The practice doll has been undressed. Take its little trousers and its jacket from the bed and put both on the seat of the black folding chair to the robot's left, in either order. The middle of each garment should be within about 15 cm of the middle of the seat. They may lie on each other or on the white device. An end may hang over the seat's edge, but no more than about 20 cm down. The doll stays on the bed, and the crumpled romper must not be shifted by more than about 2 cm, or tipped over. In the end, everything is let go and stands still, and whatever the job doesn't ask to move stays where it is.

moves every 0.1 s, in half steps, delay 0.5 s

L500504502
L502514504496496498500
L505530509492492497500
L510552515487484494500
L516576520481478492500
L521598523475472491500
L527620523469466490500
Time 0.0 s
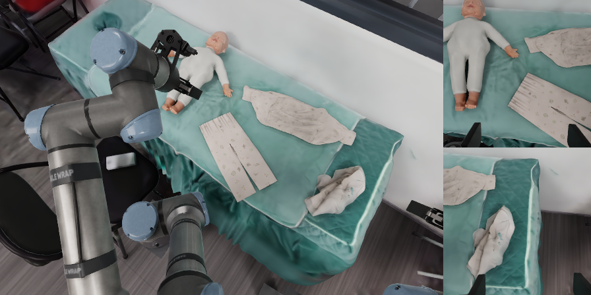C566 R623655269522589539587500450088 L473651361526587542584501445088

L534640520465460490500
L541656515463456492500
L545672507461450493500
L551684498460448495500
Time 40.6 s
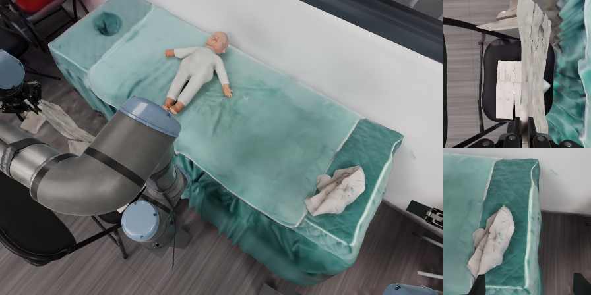C566 R623655269522589539587500450087 L347676354496600501564502577009

L497506473
L500504486
L501504494
L502502496
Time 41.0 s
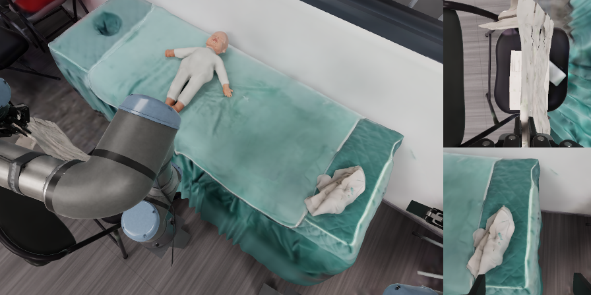C566 R623655269522589539587500450087 L343679337499600500565501576009

hold
hold
hold
L496510502
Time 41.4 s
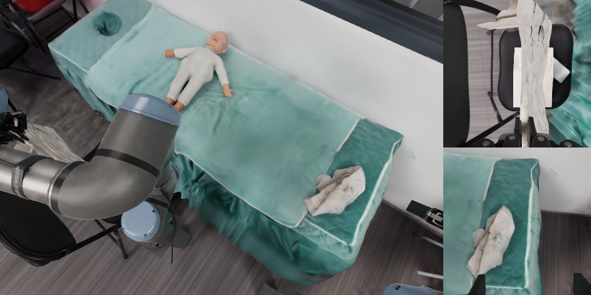C566 R623655269522589539587500450087 L342680333499600500566500575009

L480538500
L460582497
L438634493
L427684485
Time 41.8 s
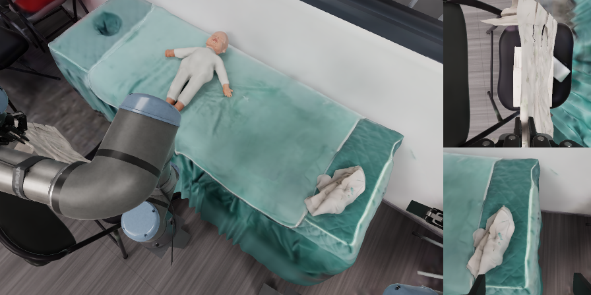C566 R623655269522589539587500450087 L342680333500600500566500575009

L426724477
L435752468
L455702473
L472706466
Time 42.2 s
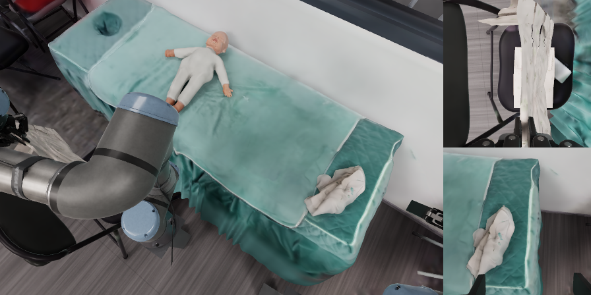C566 R623655269522589539587500450087 L340684332500600500566500575009

L488704462
L503708458
L515698457
L523670460
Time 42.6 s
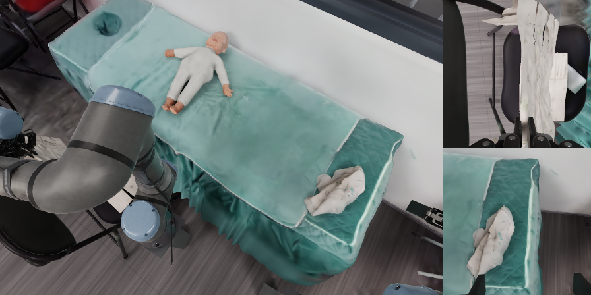C566 R623655269522589539587500450087 L332708330500600500566500575009

L524628469
L518584480
L511548489
L507526495
